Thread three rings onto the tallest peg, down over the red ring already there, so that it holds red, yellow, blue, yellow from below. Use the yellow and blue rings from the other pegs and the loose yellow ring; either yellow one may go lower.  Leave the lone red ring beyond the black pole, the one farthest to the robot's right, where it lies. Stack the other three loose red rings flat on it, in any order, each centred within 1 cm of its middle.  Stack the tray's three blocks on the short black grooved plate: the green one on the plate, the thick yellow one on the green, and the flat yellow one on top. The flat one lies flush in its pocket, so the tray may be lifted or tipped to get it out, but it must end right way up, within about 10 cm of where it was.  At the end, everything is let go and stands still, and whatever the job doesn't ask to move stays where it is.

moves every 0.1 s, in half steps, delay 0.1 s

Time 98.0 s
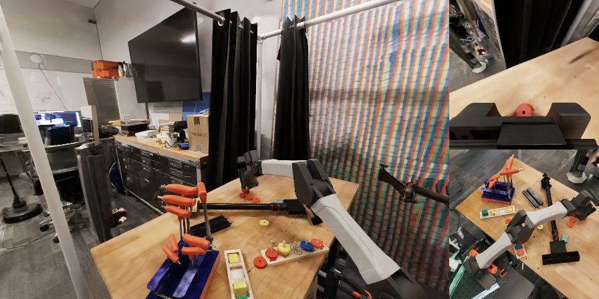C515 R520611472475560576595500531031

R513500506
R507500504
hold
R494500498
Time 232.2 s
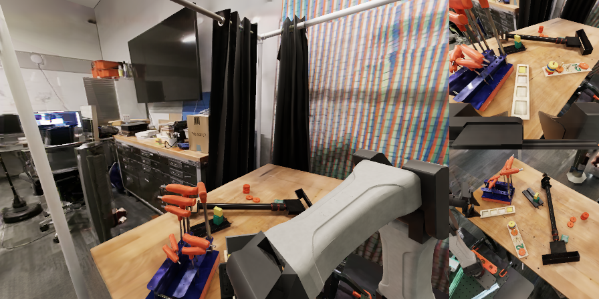C515 R507603321491558581599499512068

R487548523503504503500
R488546521
R488544521
R488540520
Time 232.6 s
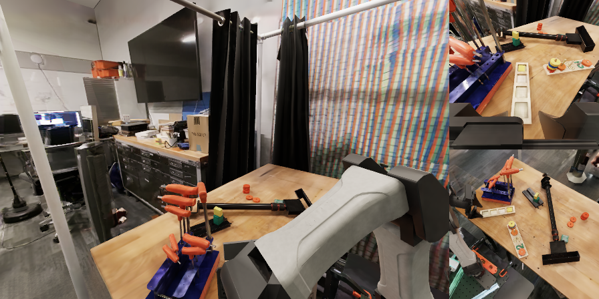C515 R506608323492558581600499510068

R490536520
R493532519
R493530519
R495530519
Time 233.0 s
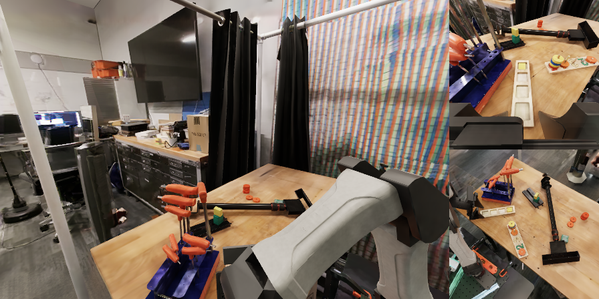C515 R506611324492558581600500510068

R495532519
R497528518
R495522517
R496516515
